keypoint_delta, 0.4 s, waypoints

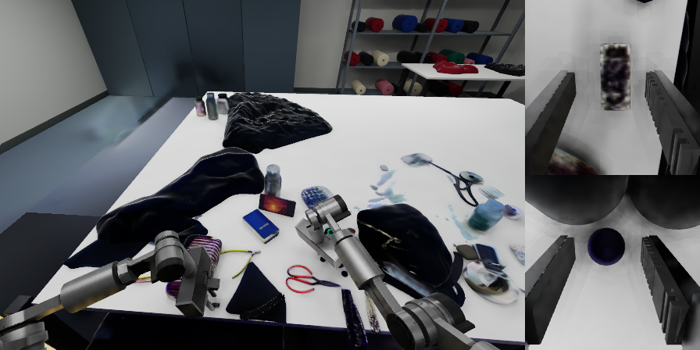R 221 734 473, 30 93 24, 62 0 -78, 32. L -153 734 319, 20 98 1, 4 0 -100, 33. Base. Camera 763, 0 61 79, 100 0 0

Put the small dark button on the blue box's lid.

R502506501503500497497500504 L499509500501500505501499496 B500500500
